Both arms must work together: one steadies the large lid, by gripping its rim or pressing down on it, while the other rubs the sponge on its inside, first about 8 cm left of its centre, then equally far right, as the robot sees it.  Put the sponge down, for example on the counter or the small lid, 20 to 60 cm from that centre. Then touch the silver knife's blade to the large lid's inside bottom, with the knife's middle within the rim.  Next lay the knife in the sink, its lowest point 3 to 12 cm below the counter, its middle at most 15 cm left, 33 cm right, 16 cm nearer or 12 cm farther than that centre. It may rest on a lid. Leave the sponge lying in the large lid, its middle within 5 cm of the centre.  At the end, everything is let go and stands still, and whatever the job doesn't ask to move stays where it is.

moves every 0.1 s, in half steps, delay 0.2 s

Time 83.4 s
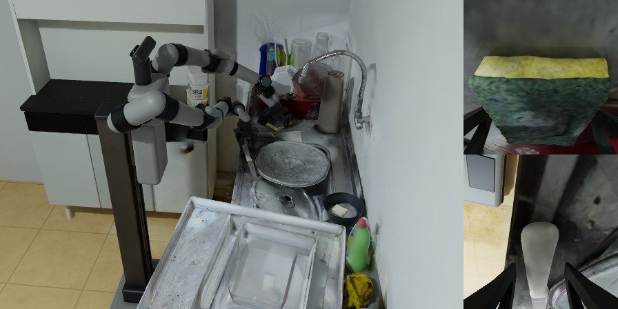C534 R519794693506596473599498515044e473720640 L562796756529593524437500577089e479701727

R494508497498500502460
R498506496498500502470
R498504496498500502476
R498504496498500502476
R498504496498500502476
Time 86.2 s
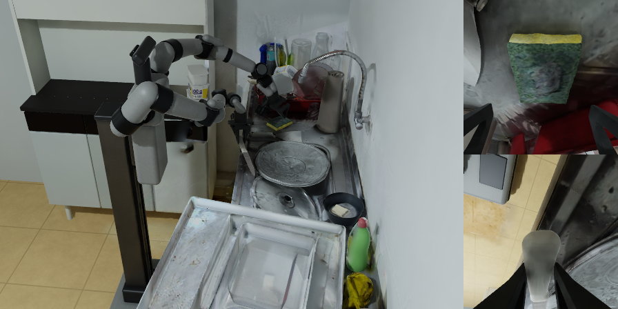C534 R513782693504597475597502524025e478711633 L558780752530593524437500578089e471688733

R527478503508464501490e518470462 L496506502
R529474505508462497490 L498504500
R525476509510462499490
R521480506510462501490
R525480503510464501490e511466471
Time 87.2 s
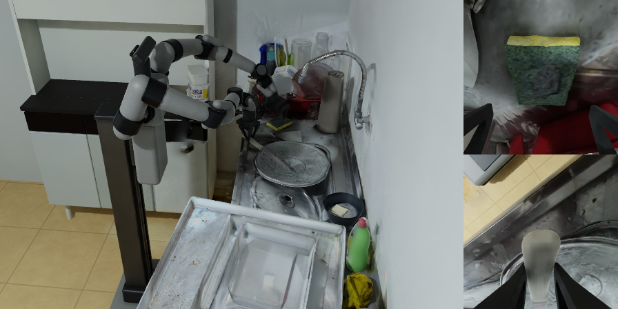C534 R522777691504599490566505575025e485703616 L558781752529593524437500578089e471688733

R523488509510464501490
R523498507510464501490e500486504
R515518508508478499490e499496512
R508526513504490496490
R498526518504494496490
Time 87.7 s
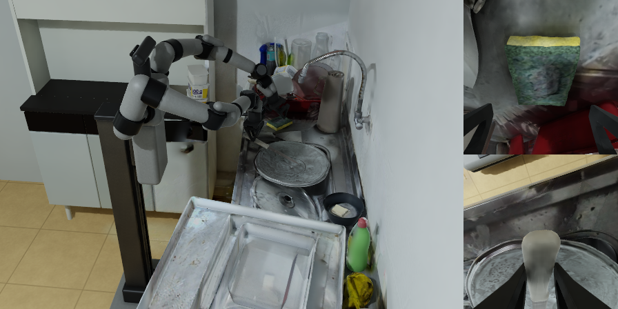C534 R527778690500600497540502592025e485703613 L558781752529593524437500578089e471688733

R493518525504492498490
R498512520504494496490
R500506518504496496490
R498506516502496496490
R500506516
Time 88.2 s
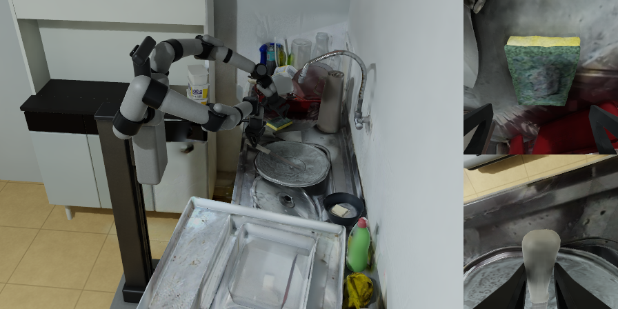C534 R528785690500600498538502592025e485705615 L558781752529593524437500578089e471688733

R500508516504496496490
R500506516504496496490
R500506514
R500502516
R500496516
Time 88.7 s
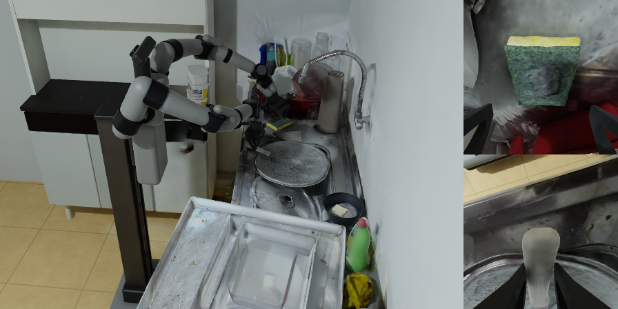C534 R528788690500600498538502593025e484707615 L558781752529593524437500578089e471688733

R500492516
R500492516
R500492516
R500492516
R500492514
R501494508
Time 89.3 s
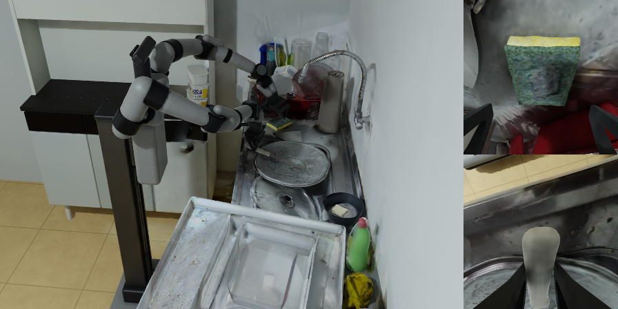C534 R528789690501600499538501593025e484707616 L558781752529593524437500578089e471688733

R500496504
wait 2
R502470500
R500442500
R500430484498502502490
R504434463498504504490
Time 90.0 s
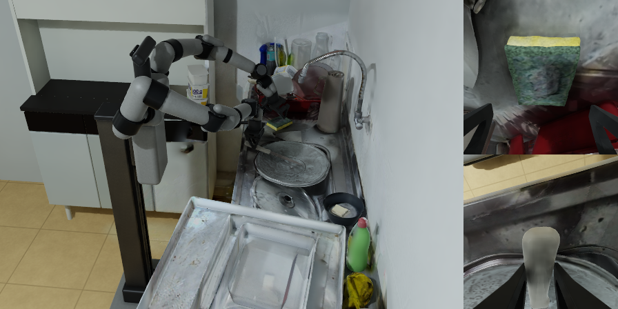C534 R527785692503600499535500594025e485706615 L558781752529593524437500578089e471688733

R506446449497504506490
R511470432495506507490
R506488425497506506490
R503496417497506508490
R503498441497504506490
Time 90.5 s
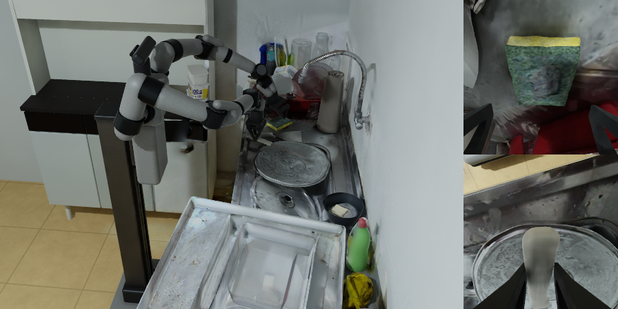C534 R528772683500600499537501593025e485698606 L558781752529593524437500578089e471688733

R504498443497504506490
R499496438497502508490
R501496423497502508490
R505498441496504504490e493478471
R505498441497504506490e491478471
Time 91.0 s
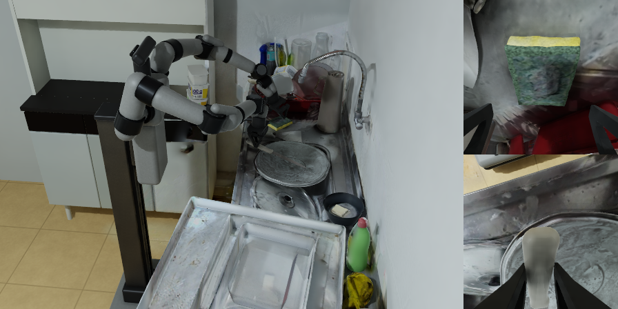C534 R529772668496600497538504592025e484696595 L558781752529593524437500578089e471688733

R500492444501502506490
R504494427501504506490
R508498443498506504490
R504496449499506506490
R500494446501502508490
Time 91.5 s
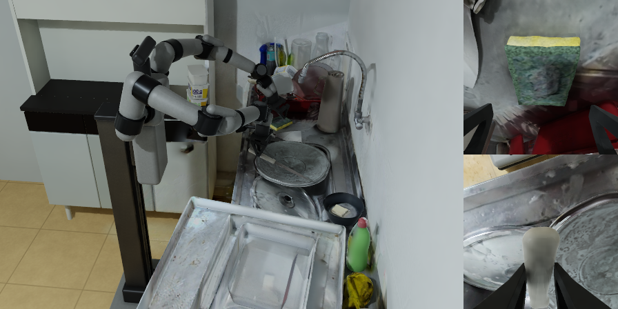C534 R530772652492600495540508591025e481692586 L558781752529593524437500578089e471688733

R504494425499504508490
R505496441496506504490
R506504445496504504490
R505510441499502508490
R508516427499504508490
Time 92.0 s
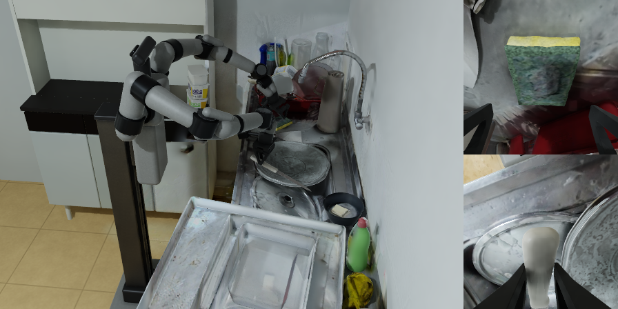C534 R531772639488599494541510590025e479691579 L558781752529593524437500578089e471688733

R507514441497508506490e493494491
R507530459497504506490e502508504 L500508502
R515544472501502506490 L502518504
R519556470503502506490 L505524506
R509542475 L504516504
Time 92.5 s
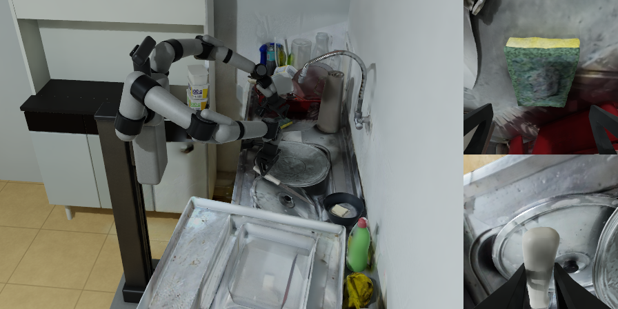C534 R534776625483598492543514589025e478692577 L557782753529593524437500577089e471689733

R510544485498502504490 L508514503
R519550488 L511518507500500498500
R517558492500502504490 L507524507
R507552491501502506490 L502522504
R507540493 L504520502
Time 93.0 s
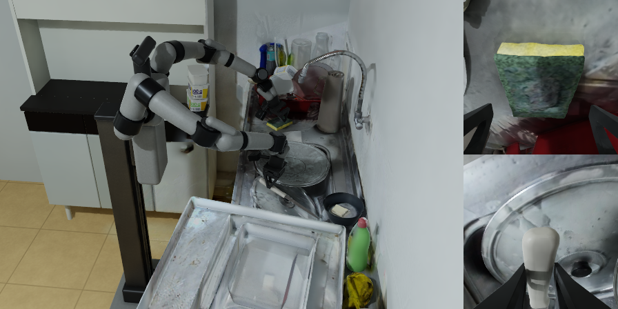C534 R539788619481598492543516589025e481700582 L559787754529593524436500577089e473693732

R508530501 L506516503
R506526503 L504516504
R504524500 L504516502
R500516500 L504508500
R500512502 L502508500
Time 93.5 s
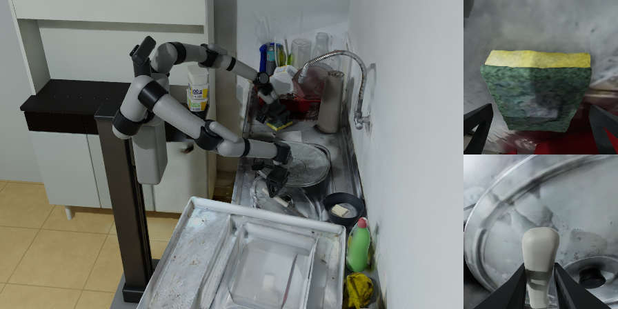C534 R542797617480598491544517588025e483706587 L560792755529593524436500577089e475697730

R504512502 L504510502
R504514500 L502512504
R502518500 L502514500
R502518500 L504512500
R498512502 L502508502
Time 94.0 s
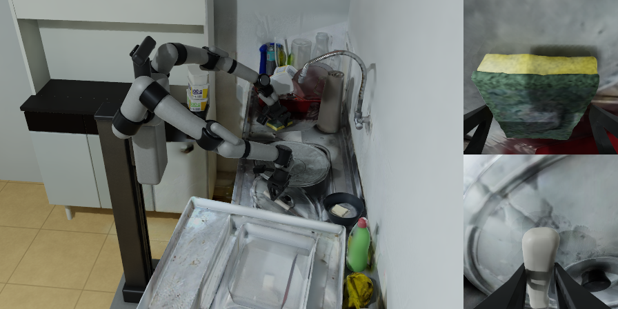C534 R543800616480598491544517588025e484708590 L561794756529593524436500577089e477699729

R496506502502500504516 L500504500500500502460
R498502502502500502516 L500502500500500502460
R496504500500502502515 L500500498498500500460
R494504499 L500500500500502500460
R496502500 L498500502500500502460
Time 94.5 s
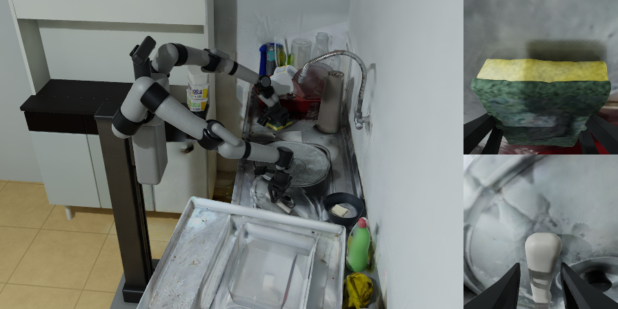C534 R544801616480598492543516589038e484710593 L561796756529593524436500577064e478701728

L498500500500500502460
hold
hold
hold
hold
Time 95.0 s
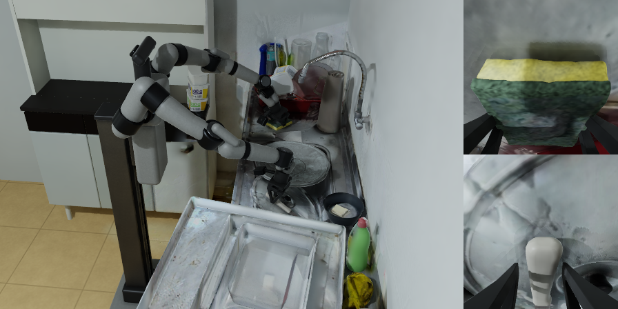C534 R543802617479597493543516589040e484709592 L561796756528593524436500577064e478700728

hold
R500478500 L500474498
R500456498 L499448494
R503426490498500496540 L506424467500502498490
R502408484498500496540 L511410452502504496490
R493416475498500496536 L517440436502506496490
R484434470498502496516 L515472434502506496490
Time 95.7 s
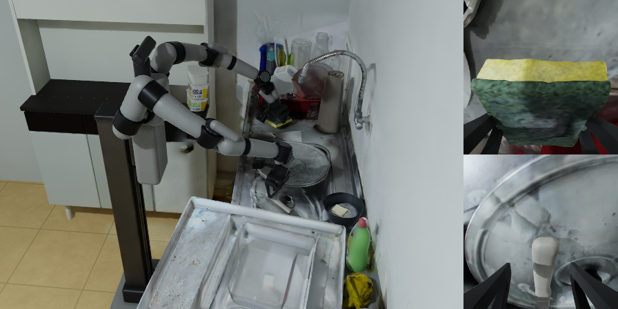C534 R541793618478597493543516589064e483704587 L560788750527593523437499578064e475694730

R478446468498502498506 L508494431502506500490
R478448468 L508498427502506500490
R481444472 L516490426502506498490
R479444474 L516490424500508498490
R490464481 L514494424500508498490
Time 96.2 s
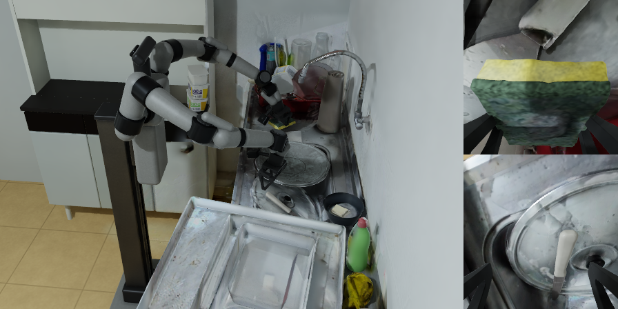C534 R535778613478597494543516589089e478693576 L562783734529593523442498581064e474689730

R501486488 L510496424502506498490
R502498496 L510494424502506498490
Re503488512 L511494422500508498490
Re504486514 L512494424502506500490
R508494503 L510494424502506500490
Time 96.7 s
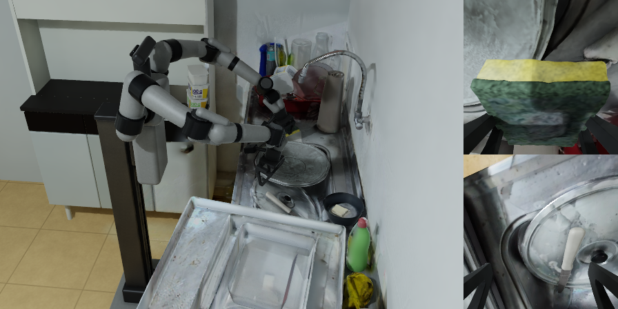C534 R533772610478597493543516589089e475687573 L564782715532592522447498585064e477689727

R507492507 L511494418500508498490
L511494420500508498490
L510496424502506500490
L509496422502506500490
L511496420500508498490
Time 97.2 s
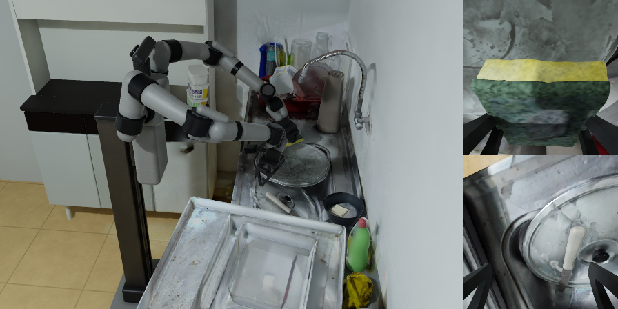C534 R533772610479598493544516588089e475686574 L566783697533592522453496588064e481691721

L512498424500508498490
L511520440
Re503492512 L509540457502502498490
Re503490512 L501552472
L500538482502502500490
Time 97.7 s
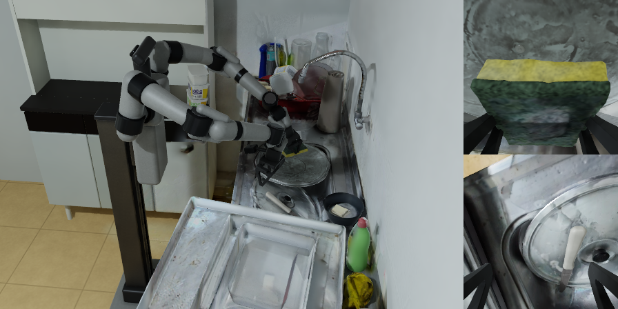C534 R533772610479597493544516588089e475685574 L569784680535592520458497591064e486694714

L503528492
L504524500
L504524502
L502522498
L502518498
